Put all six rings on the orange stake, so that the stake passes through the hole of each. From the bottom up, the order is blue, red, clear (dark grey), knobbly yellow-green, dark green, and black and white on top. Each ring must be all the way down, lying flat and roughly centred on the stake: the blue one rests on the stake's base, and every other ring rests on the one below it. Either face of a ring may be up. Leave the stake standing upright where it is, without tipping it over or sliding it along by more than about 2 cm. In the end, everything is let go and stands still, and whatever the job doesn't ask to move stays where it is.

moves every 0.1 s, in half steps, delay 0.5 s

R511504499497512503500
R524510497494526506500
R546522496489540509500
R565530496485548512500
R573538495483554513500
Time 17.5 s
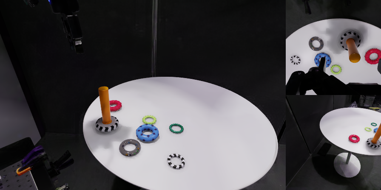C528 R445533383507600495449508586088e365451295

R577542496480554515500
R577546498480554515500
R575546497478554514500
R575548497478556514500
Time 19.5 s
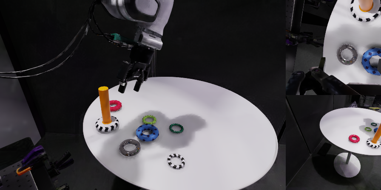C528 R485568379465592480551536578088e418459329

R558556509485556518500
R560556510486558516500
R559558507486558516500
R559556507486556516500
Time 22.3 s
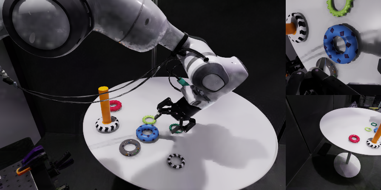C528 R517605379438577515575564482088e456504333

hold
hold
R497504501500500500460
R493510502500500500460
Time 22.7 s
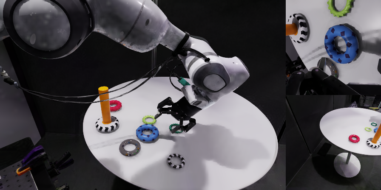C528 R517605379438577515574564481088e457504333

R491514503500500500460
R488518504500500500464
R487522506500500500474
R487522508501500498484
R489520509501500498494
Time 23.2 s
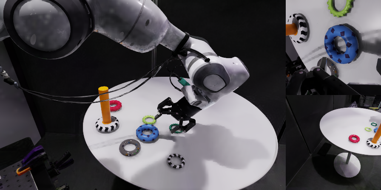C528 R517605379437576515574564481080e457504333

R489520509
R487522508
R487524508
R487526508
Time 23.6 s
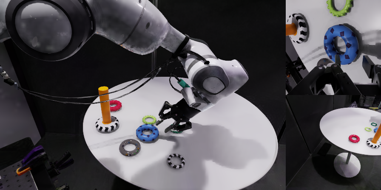C528 R516607379437576515573565481041e457505333

R486526510
R486528510
R484528509
R485526508
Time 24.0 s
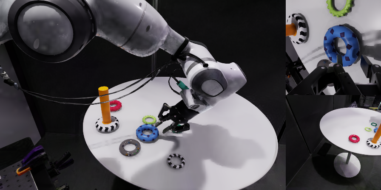C528 R514608380436575515573566481038e457506334

R487524508
R487522506
R489520507502498494500
R489520507502498494500
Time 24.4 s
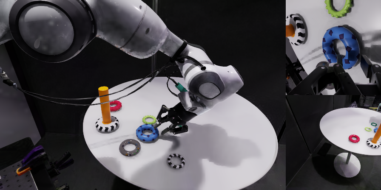C528 R513611380436575515572566480038e457506334

R492520506504498495500
R492520506504498495500
R494520504504498495500
R494520504504496495500
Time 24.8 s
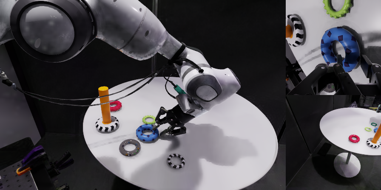C528 R512613380436575515572566480038e457506335

R496520505504496495500
R496520505504496495500
R498520506502498494500
R498520506502498494500
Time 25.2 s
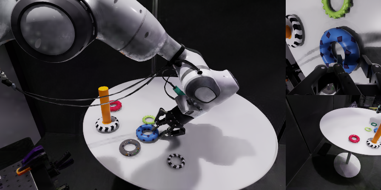C528 R511614381436575515572566480038e457506335

R500522506503498492500
R500500500500500500500
hold
hold
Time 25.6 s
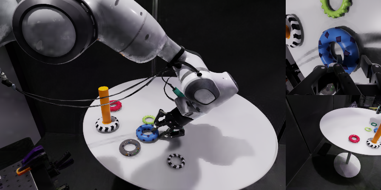C528 R511616380435575515572566480038e457507335

hold
R497500503501498496500
R495500509504496493500
R495504509504496493500
R496508507504498493500
R494508504502498494500
R494510504502498494500
R494510504502498494476
R494510504502498494476
R494510504502498494479
R495508503502498494485
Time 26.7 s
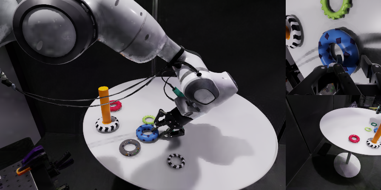C528 R511616381436575515572566480038e457507335

R495508503502498494485
R495508503502498494485
R495508503
R493510502
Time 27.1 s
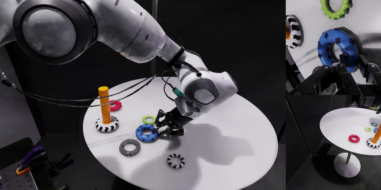C528 R511616381436575516572566480029e457507335

R494510500
R494510500
R496506501
R496502501
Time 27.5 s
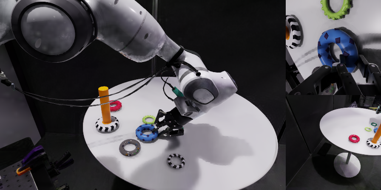C528 R511616381436576516573565481029e456506335

R491490501
R489480503
R481452506500494500490
R474424508500490500490
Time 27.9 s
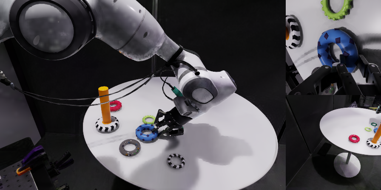C528 R511616382437576516574565481029e456505335

R465388509500488500490
R453360508499486502490
R444342504497484503490
R437336500497482503490
R431342498495482503490
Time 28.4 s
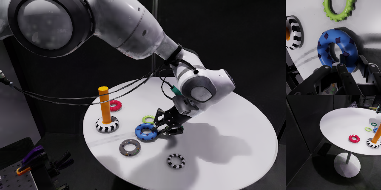C528 R510614383438577516574564482029e455503335

R427348497492482504490
R418358500492484504490
R412364504491484503490
R409390508491486501490
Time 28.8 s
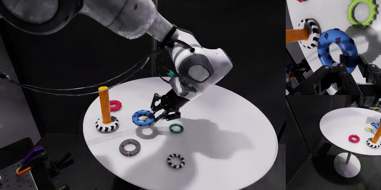C528 R507598388438577514576564487029e450493336

R406410509489488501490
R410430506489490501490
R408456503489490503490
R415476501491490501490
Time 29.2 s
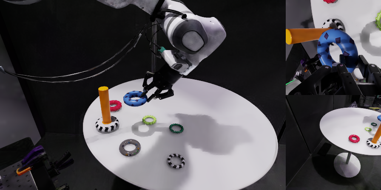C528 R498577392436576511576564494029e443482336

R424490500491492501490
R439496501492494499490
R457498496492496497490
R468498496493498496490
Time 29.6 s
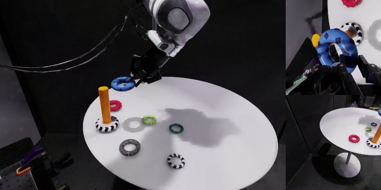C528 R487565398436577507577564498029e434473336

R475498494493498496490
R478496495495498496490
R480496496495498496490
R482496496495498496490
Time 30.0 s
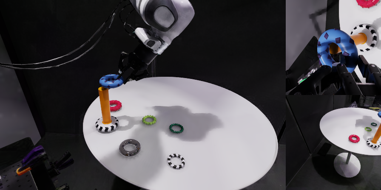C528 R476564401434575503575566501029e430469336

R484494497495498496490
R484494497495496496490
R489492494495498496490
R494492492496498494490
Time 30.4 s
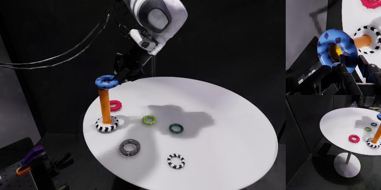C528 R471565402434575502575566501029e428468336

R499490489496500494490
R502488488495500496490
R502488488495500496490
R502488488495500496490
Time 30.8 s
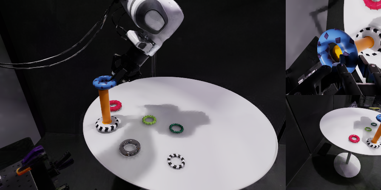C528 R469566403434575501575566503029e427467337

R502490488495500496490
R501492490
R500496494
R499498496
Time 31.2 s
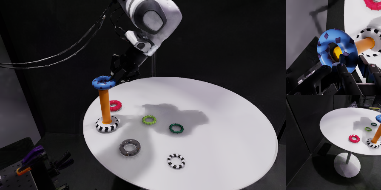C528 R468566403434575501575566503029e426467337

hold
hold
hold
hold
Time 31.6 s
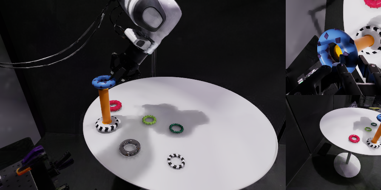C528 R468565402436576500576564502029e425466336

hold
R496504499
R493508496
R495512496
R497512497
R501510498
R502508501
R504506501
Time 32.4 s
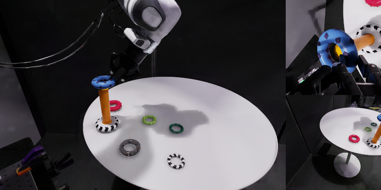C528 R468565402436576499576564501029e425466336

R506506502
R506508502
R505512504
R504522501
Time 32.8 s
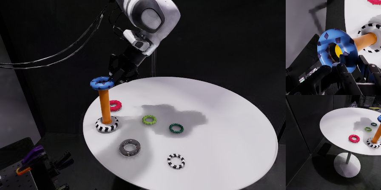C528 R467566401435576498576565501029e425466336

R504532501
R503540503
R503544503
R505554504
R507562504
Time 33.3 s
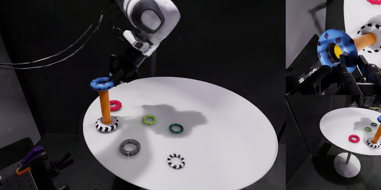C528 R467567401435576499576565500029e425466336

R509574505
R508582507
R508588507
R506590506
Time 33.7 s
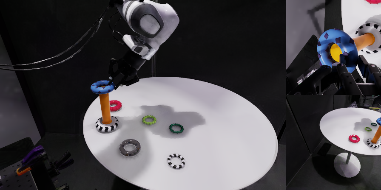C528 R467571401435576499576565499029e426466336

R506590506
R506588508
R506588508
R506588508
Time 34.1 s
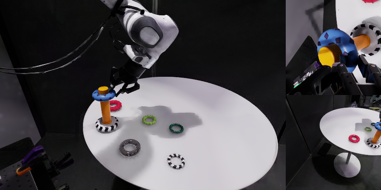C528 R467580400436576499576564499029e428469338

R504584508
R504582508
R504570508
R506558508
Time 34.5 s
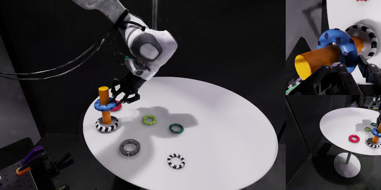C528 R467592400435576499576565499029e432473341

R505542510
R507528511
R506518513
R508512513
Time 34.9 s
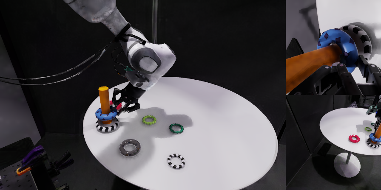C528 R467603400436576498576564500029e435478343

R508510513
R508510513
R510508514504498501514
R513504513504498501508
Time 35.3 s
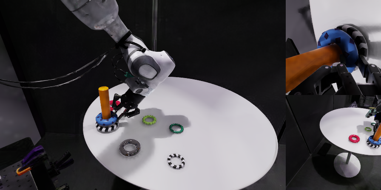C528 R467608399436576498576564500029e436480344

R518496510502500501508
R519486506
R528468503501500503506
R536452499499500504506
R543450516499498504496
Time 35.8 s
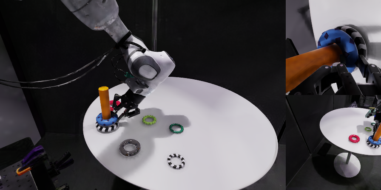C528 R467609400436577498577564501033e437481345

R545452536499494502493
R532470561497492501495
R518488578496492501500
R504502575493492502500
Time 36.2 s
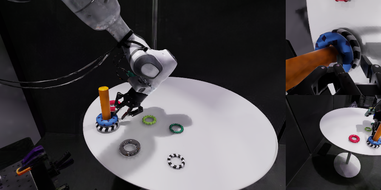C528 R470607402437578499578563502040e437482345

R493514578491492501500
R489520578491492501500
R490518568491492501500
R489520566491492501500
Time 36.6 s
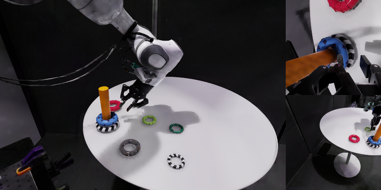C528 R476600408438578500578562505036e438484346

R491520558491494501500
R492518550492496499500
R495516540492496499500
R497510527492498499500
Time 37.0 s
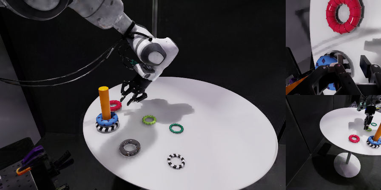C528 R475602421439579498579561509036e439491352

R497506520493498502500
R499504515493498502500
R499504510493498502500
R499504510492498499500
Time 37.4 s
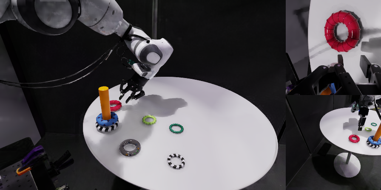C528 R472605432439579496579561511036e439498357

R497506509492496499500
R497504509492496499500
R497504508491498501500
R499502502491500501500
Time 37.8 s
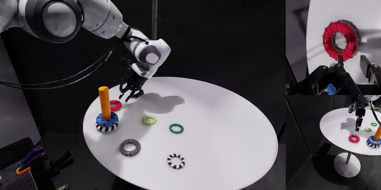C528 R471607436440580495579560512036e439503360

R501500496493500502500
R503498491493500502500
R501496490493500502500
R500494487493500502500
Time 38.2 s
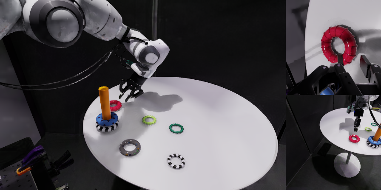C528 R471608439441580494579560514036e438505361

R500494487493500502500
R501496490493500502500
R502498494
hold
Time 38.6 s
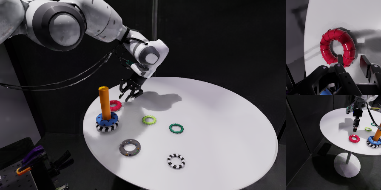C528 R471609440441580493579560514036e438507362

hold
hold
hold
hold
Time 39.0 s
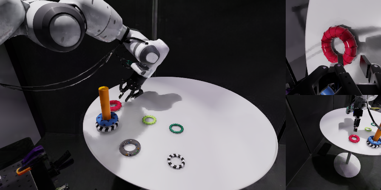C528 R471608439440580491579560512036e439508362

hold
hold
hold
R494504500
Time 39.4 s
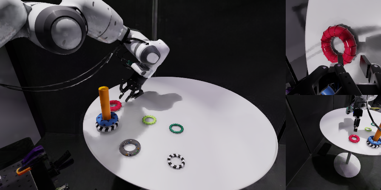C528 R471608439440579490579561512036e439509362

R491508501
R487512502
R487514502
R487518500
R487522500
R487524500
R485526501
R489524503
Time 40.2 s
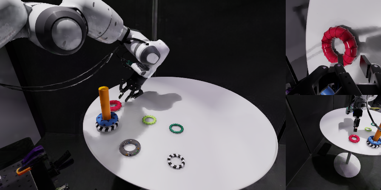C528 R470608439439579491578561512036e439510362

R489524503502502494500
R489524503502502494500
R489524503502502494500
R489520503
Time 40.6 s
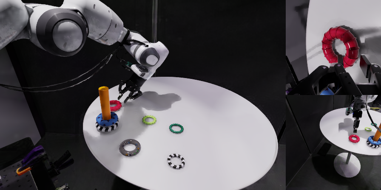C528 R469610439438578490577562512036e439510363

R491520501
R491518501
R491518501
R493518502
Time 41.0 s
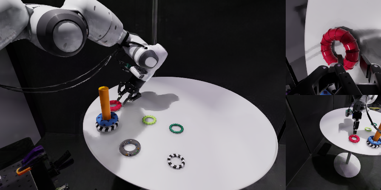C528 R468613439438578490577562512036e439511363

R495518503
R495518503
R497518503
R497520503
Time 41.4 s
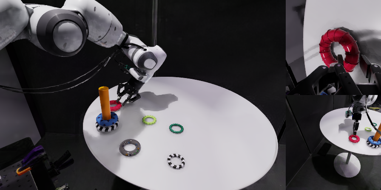C528 R467614439439578490577562511036e439511363

R497520503
R497522503
R499522504
R500500500500500500500
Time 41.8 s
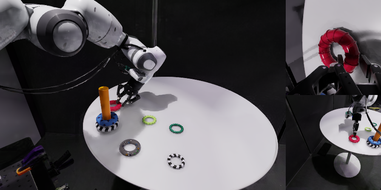C528 R466615439439578490577562511036e439511363

hold
hold
hold
R497500503501500498500
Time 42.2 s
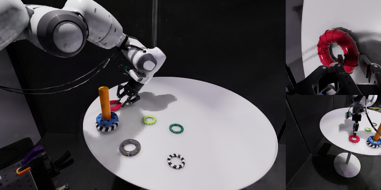C528 R466616439439578490577562511036e439511363

R496500505504500495500
R496504505
R496508505
R496508505
R497510503
R497510503504500495479
R497510501504500495479
R497510501504500495482
R497508501503500497488
R497508501503500497489
R497510501501502496489
